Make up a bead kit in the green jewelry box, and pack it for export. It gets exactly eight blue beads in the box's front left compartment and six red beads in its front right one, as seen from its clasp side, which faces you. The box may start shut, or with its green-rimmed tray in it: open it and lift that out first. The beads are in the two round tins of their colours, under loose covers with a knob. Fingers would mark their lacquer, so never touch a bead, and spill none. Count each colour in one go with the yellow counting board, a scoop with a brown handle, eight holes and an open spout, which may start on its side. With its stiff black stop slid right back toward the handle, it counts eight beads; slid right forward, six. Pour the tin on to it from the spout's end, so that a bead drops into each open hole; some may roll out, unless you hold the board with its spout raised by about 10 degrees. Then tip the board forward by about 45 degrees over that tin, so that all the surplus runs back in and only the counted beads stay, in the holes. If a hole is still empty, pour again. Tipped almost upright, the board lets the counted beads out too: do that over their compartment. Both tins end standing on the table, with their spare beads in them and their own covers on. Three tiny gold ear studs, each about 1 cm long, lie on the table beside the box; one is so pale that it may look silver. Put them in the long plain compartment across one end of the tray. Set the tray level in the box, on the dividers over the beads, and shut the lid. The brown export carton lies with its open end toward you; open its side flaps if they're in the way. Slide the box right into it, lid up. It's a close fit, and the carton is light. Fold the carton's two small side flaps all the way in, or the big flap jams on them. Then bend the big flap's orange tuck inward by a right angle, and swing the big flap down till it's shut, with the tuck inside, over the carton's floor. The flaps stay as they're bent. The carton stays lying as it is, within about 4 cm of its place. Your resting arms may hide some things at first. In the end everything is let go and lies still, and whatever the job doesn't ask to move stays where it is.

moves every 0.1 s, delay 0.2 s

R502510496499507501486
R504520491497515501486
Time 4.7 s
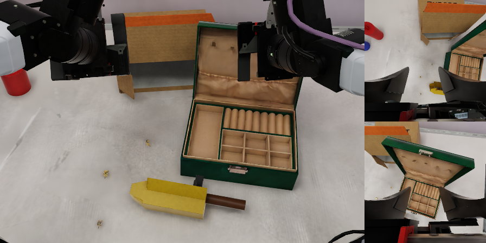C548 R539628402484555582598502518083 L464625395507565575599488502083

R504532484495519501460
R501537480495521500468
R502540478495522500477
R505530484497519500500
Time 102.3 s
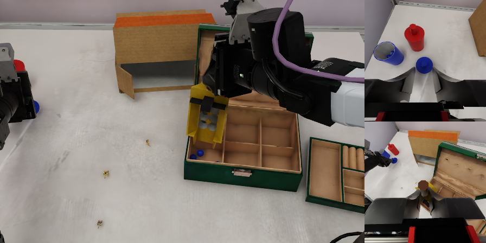C548 R513624390449539577586517548018 L410663412488540591599499514046

R504507499500503498490 L500502499
R505507499500503498490 L500502499
R504511496494501498490 L500502499
R504515494489500499490
R505509497485500500490
R505501502484499502490
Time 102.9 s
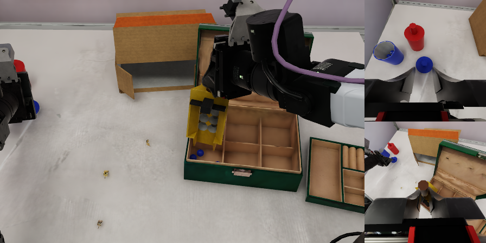C548 R513625389450542576586517548018 L410664412488540591599499514046

R506489510484500503490
R505483514486501504490
R504483513486501504490
R504486511485500504490
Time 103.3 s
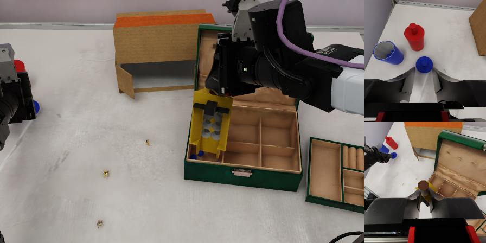C548 R515624391448550570585525546018 L410664412488540591599499514046

R505489511486500503490
R505491510487501502490
R504494508490501502490
R503495506493501501490
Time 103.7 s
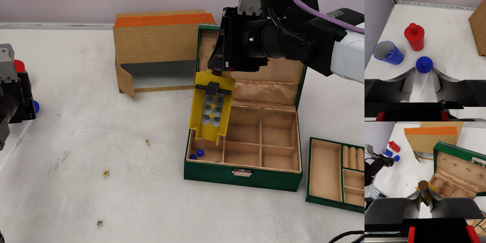C548 R516618395447554565585532542018 L410664412488540591599499514046

R503496506496501501490
R503495508499501500490
R503493510501502500490
R503491512
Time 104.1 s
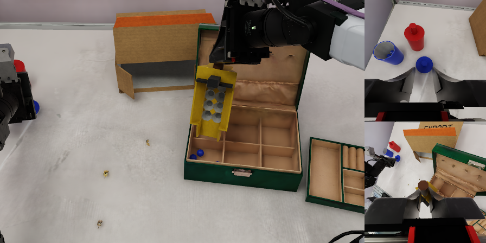C548 R516617396447556564585534541018 L410664412488540591599499514046

R503491512502502500490
R504492512
R504495509
R504495509
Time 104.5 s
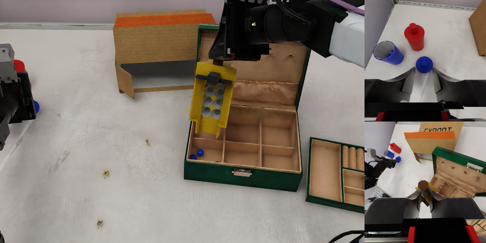C548 R516616397447555564585534541018 L410664412488540591599499514046

R503495509
R503495508
R503496507
R503499504
R502501501
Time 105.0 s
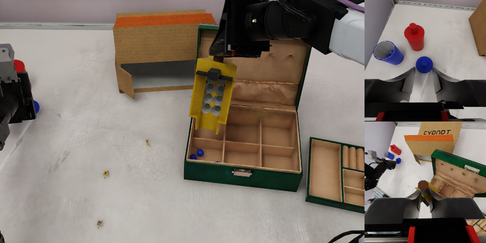C548 R516614399447554565585534541018 L410664412488540591599499514046

R501502500
hold
hold
hold
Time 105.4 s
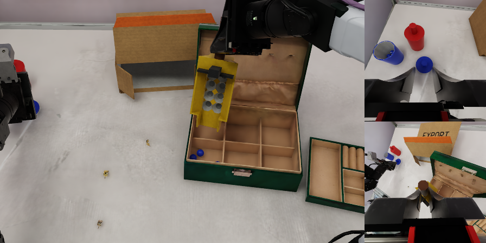C548 R517614399447554566585533541018 L410664412488540591599499514046

hold
L499497507502499501500
L498493515505499501500
L498496523506499501500
L498494530507499501500
L498488530508499501500
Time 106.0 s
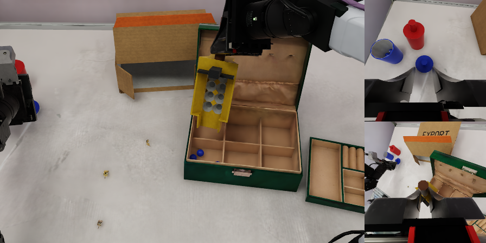C548 R517615399448555565585533541018 L410667412488543590599499514046

L499487527509500501500
L499487523508500501500
L500489520508500501500
L501490517506501501500
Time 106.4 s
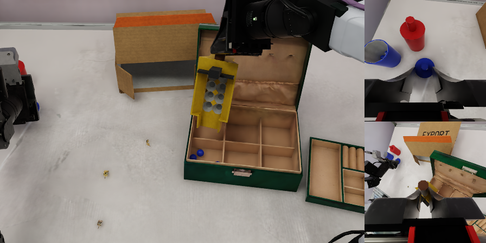C548 R517615399448555565585533541018 L409670416487542590599500515046

L502492512504501500500
L502495509502501500500
L502498507500501500500
L502500506
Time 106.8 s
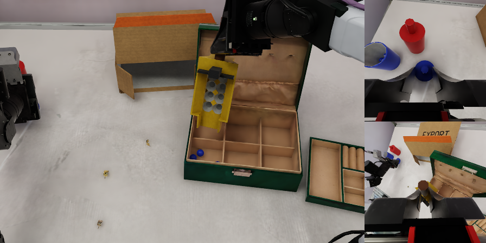C548 R517615399448555565585533541018 L409670418487540591599500515046

L502500505
L502500505
L502500505
L502500505
L502500504
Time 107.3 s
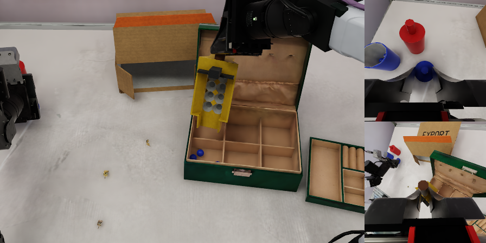C548 R517615399448555565585533541018 L409670418487540591599500515046

L502500504
L502500504
L502500503
L502500502
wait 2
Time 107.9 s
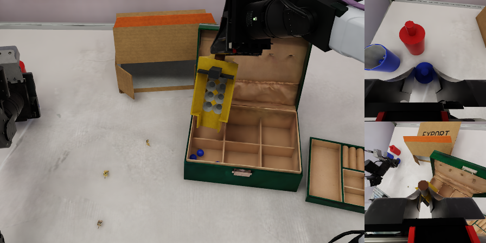C548 R517615399448555565585533541018 L409670419487540591599500515046

hold
L501500499499500500463
L501500499499500500463
L501501499499500500473
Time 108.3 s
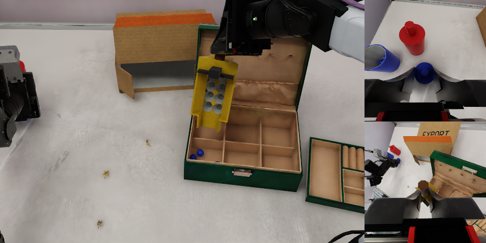C548 R517615399448555565585533541018 L409670419487540591599499514037

L501501499499500500492
L501500499499500500492
L501500499500500500492
hold
hold
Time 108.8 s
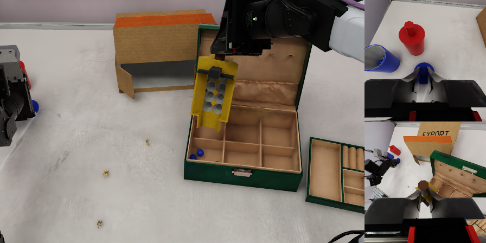C548 R517615399448555565585533541018 L409670420487540591599500515018

hold
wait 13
L499500496496500499490
L500500493493500499490
L500489492492500499490
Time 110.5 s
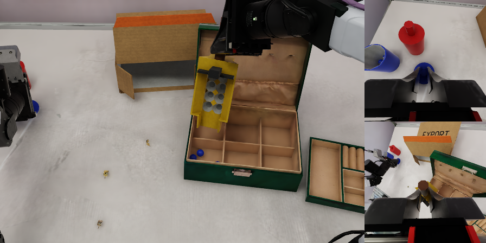C548 R517615399448555565585533541018 L409670419487540591599500515018

L500477493493500499490
L499463498496500499490
L498449505
L497440512505500501490
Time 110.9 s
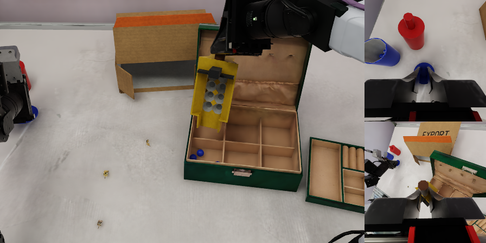C548 R517615399448555565585533541018 L410669414487549586599500515018

L497439513506500501490
L497449513506500501490
L497458513506500501490
L497468514508500501490
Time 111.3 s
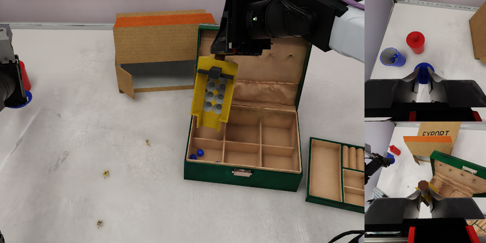C548 R517615399448555565585533541018 L409654415487548587599500515018

L497474515509500501490
L497475516509500501490
L497474516510500501490
L495474514510503502490
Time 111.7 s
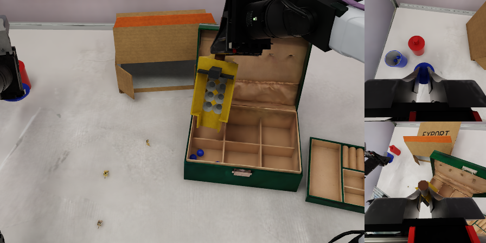C548 R517615399448555565585533541018 L409652415488548587599500514018

L492473513511507503490
L480475509510508503490
L466476504510507503490
L456479500509505503490
L457481499508505503490
L469482501508506503490
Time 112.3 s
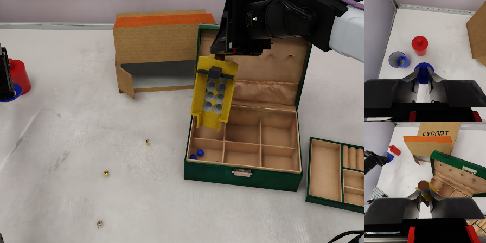C548 R517615399448555565585533541018 L403652414491548587599499511018

L475483503507506503490
L479484504506505503490
L478485504506504504490
L479485505506503504490
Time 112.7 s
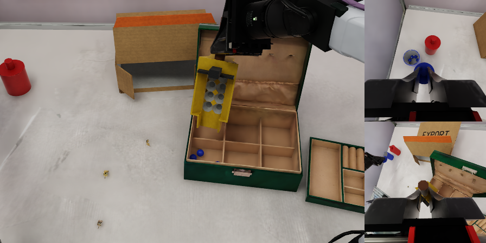C548 R517615399448555565585533541018 L392651411491546588599498511018

L481485507506503504490
L484485508506502503490
L484485509506500503490
L484484510506499503490
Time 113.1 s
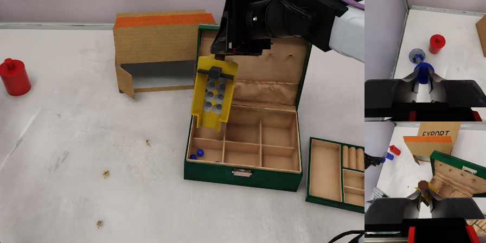C548 R517615399448555565585533541018 L388651409491546589599498511018

L483483510506498503490
L481482510506497503490
L482482511506497503490
L484482512506498503490
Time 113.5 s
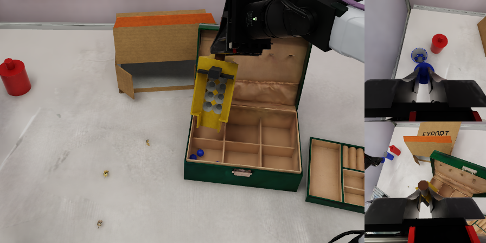C548 R517615399448555565585533541018 L386651408490546588599498513018

L486482512506499503490
L487481512507499504490
L487481512507499504490
L487481513507499503490
L488482512506499503490
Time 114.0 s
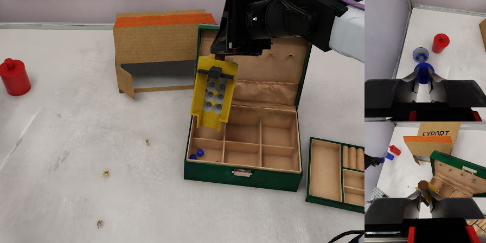C548 R517615399448555565585533541018 L385652408489546588599497513018

L492485510505500503490
L497491505504500502490
L501497502
hold
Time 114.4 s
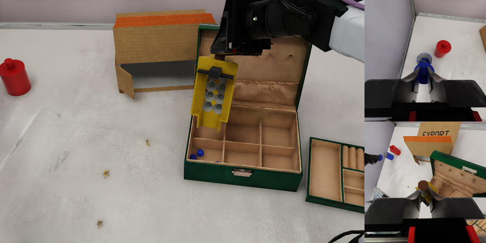C548 R517615399448555565585533541018 L382647411487541590599500515018

L502503498
L503504498
L503505498
L502504498
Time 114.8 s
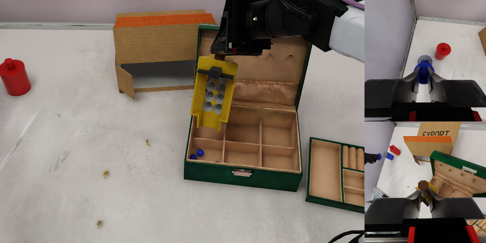C548 R517615399448555565585533541018 L382646412486539591599500515018

L502504498
L502504498
L502504498
L502504498
L502504498
L502502499
L501501499
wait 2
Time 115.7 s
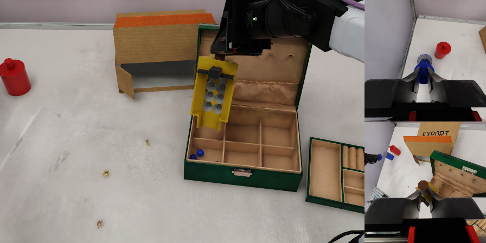C548 R517615399448555565585533541018 L382647411487540591599500515018

L498497506501499500490
L494494512503497501490
L492495519503496501490
L490495526504495501490
L489492533505496502490
L488488535506497503490
L488485528506497503490
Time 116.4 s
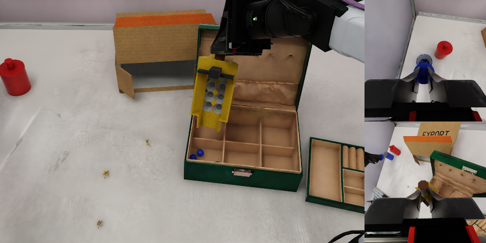C548 R517615399448555565585533541018 L382650414486542590599498516018

L490487525506498504490
L491489522505498504490
L492489520505499504490
L493491515503499503490
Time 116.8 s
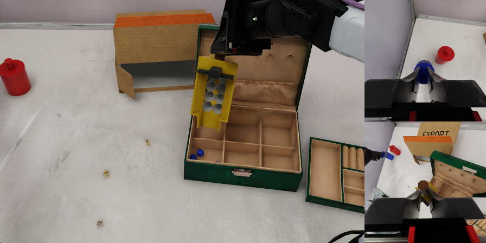C548 R517615399448555565585533541018 L381652420486540590599499515018

L494491510503499502490
L495492507503499502490
L496494506502500502490
L497497505501500502490
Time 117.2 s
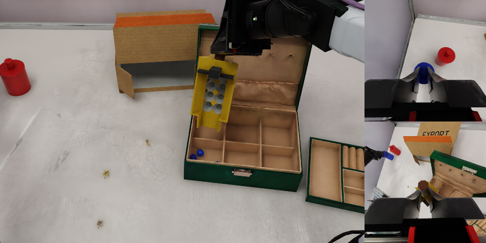C548 R517615399448555565585533541018 L381653422487541590599498515018

L497498504
L497498504
L497498504
L497497504
L497497504
L497497504
L497497504
L497497504
L497496504
L497495504
L497494503
L498495503
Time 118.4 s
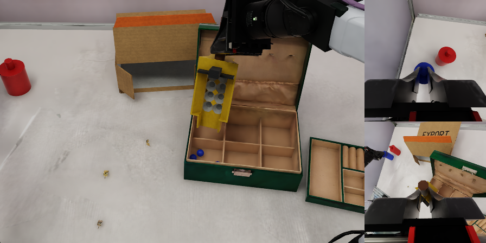C548 R517615399448555565585533541018 L381654422487541590599499515018

L498495502
L498496502
L499498501
hold
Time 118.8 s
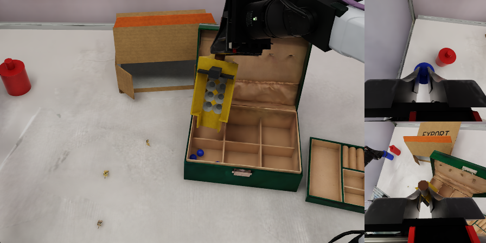C548 R517615399448555565585533541018 L381653423487540591599500515018

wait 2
L499500501501500500490
L499499503502500501490
L499502503
L499506502
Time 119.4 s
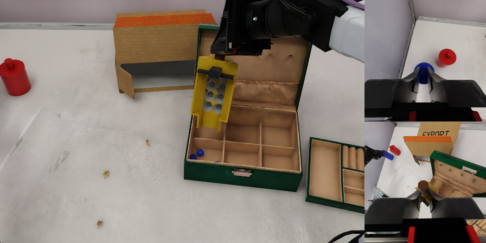C548 R517615399448555565585533541018 L380652423486539591599500515018

L500510500
L501512499
L502512497
L503512495498500499490
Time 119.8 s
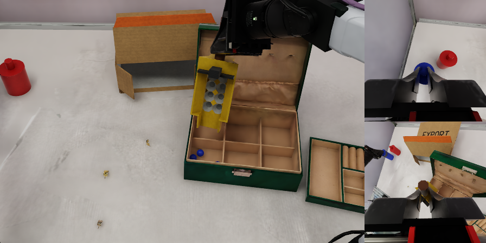C548 R517615399448555565585533541018 L379653424486537592599501515018

L504513493497500498490
L505515492495500497490
L505515492495500497490
L505515492495500497490
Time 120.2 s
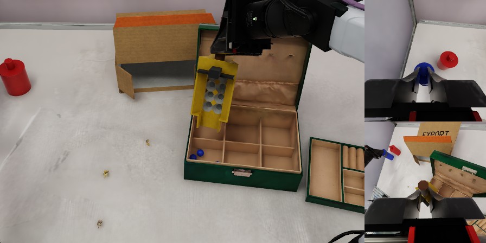C548 R517615399448555565585533541018 L379653425485536592599501515018

L505515492495500497490
L505515492495500497490
L504514492496500497490
L504513493496500498490
L503509495497500498522
L501504497499500499522
L500501499500500500520
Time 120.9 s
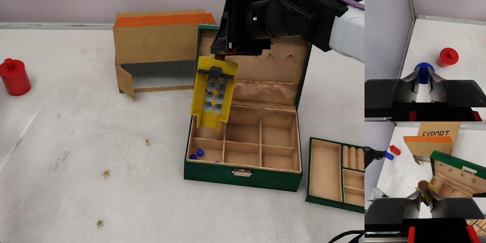C548 R517615399448555565585533541018 L380656423486540591599500515020

hold
hold
hold
hold
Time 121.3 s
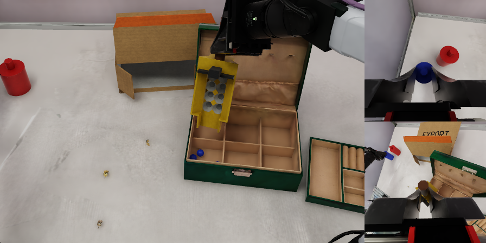C548 R517615399448555565585533541018 L380656423486541590599500515039

L501498498499500499500
L502498496497500498500
L502491496496500498500
L502485496496500498500
L502478496497500498500
L500471499
L498467504503500501500
L496464509507500503500
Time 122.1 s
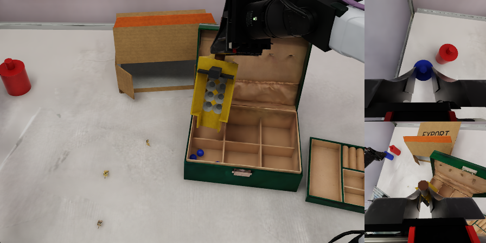C548 R517615399448555565585533541018 L381656420488546588599498515039

L496469508507500503500
L496474507506500503500
L496474507506500503500
L496474507506500503500
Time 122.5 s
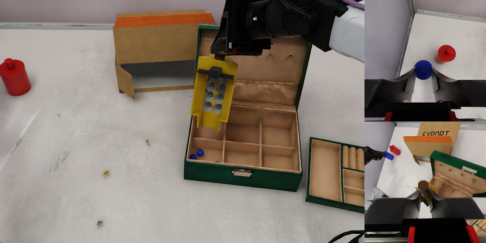C548 R517615399448555565585533541018 L381654421487545588599498515039

L496474507506500503500
L496474507506500503500
L497476507506500502500
L497482505504500502500
L499493503
hold
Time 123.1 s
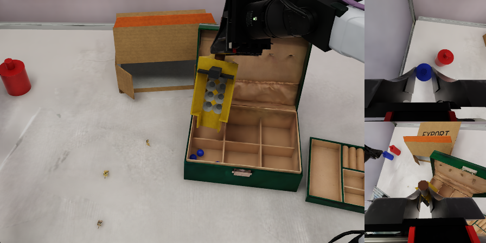C548 R517615399448555565585533541018 L380647423486540591599500515039

L501504499
L501505499
L501504499
L501504499
L501504499
L501504499
L501504499
L500504499
L501504499
R492501495493500503490 L508501495495500497500
R484502490486500507490 L516498491492499496500
R475499490482500510490 L526486491491501496500
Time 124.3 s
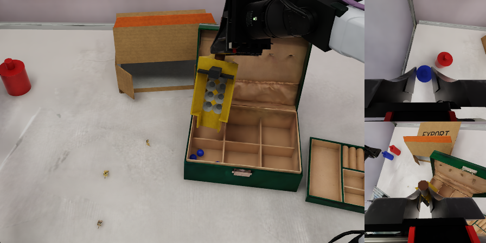C548 R517615399448555565585533541018 L380647423486540591599500515039

R469499490479500511490 L531470493494502497500
R467500489478499511490 L530459495498502498500
R467501487477499510490 L530459494499502498500
R469503486477500510490 L531465492498503498500
